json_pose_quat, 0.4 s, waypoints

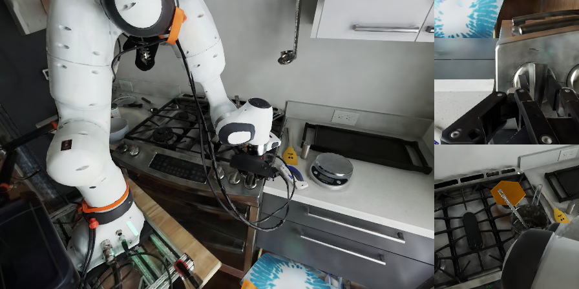R 441 -199 42, 5 3 -100, -36 93 2, 26. Camera -77 -520 656, 58 56 -59, 68 -73 -2
{"arm": {"position": [0.441, -0.199, 0.042], "rotation": [0.026, -0.182, 0.983, 0.013], "gripper": 0.026}}

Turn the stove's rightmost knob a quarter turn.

{"arm": {"position": [0.438, -0.196, 0.044], "rotation": [0.035, -0.184, 0.982, 0.005], "gripper": 0.012}}
